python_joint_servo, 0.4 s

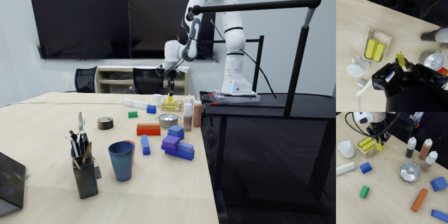R joints -18 17 23 -150 -23 165 9, 418 81 147, -1 2 -100, -28 96 2, 26. Camera 282 1336 430, 12 -94 -31, -99 -12 0
arm.servo_j([-0.307, 0.299, 0.405, -2.611, -0.394, 2.881, 0.160])
arm.gripper.move(0.026)

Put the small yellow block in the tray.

arm.servo_j([-0.382, 0.209, 0.243, -2.792, -0.360, 3.006, 0.284])
arm.gripper.move(0.000)
